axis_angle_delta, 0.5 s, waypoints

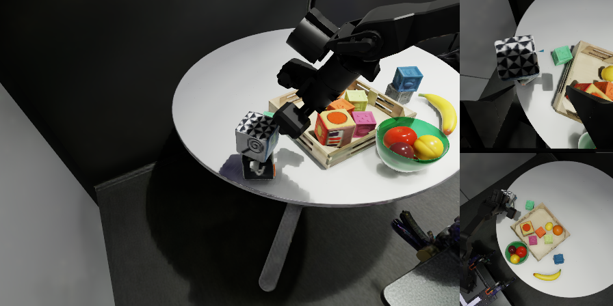R 452 250 172, 44 20 -87, 40 -92 0, 86. Camera 64 545 572, 66 -23 -72, -42 -90 -10

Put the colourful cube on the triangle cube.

position: 1.9 -15.1 -6.0; rotation: 0.00 -0.01 -1.00 37.6; gripper: 8.6
